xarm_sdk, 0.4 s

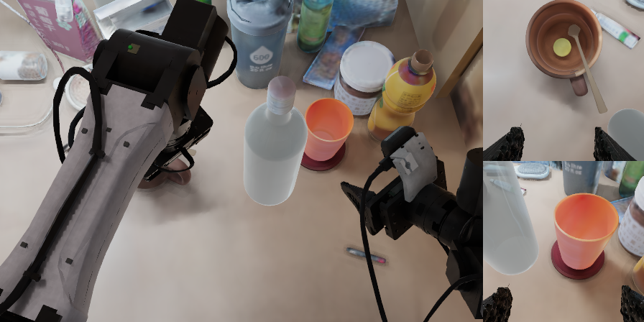R 323 -181 119, 72 47 -51, 54 -84 -1, 78. L 362 97 193, 21 16 -96, 58 -81 -1, 49. Camera 60 30 828, 39 -5 -92, -12 -99 0
right.set_servo_cartesian([322.9, -180.6, 118.9, -178.6, -59.0, 31.1])
right.set_gripper_position(707)
left.set_servo_cartesian([361.7, 97.4, 192.8, -179.2, -15.2, 35.4])
left.set_gripper_position(442)

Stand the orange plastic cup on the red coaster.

finish()
